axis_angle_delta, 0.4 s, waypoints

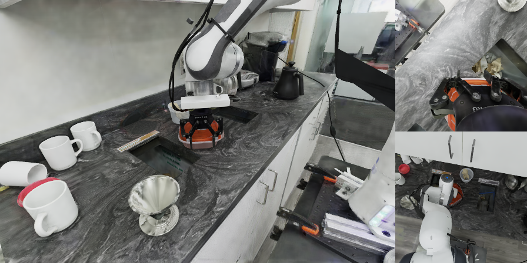R 487 167 34, -18 18 -97, 71 70 0, 72. Camera 134 575 402, 59 -64 -50, -75 -66 -4

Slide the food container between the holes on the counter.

position: 0.1 -0.1 4.5; rotation: -0.76 -0.65 0.09 0.4; gripper: 7.2
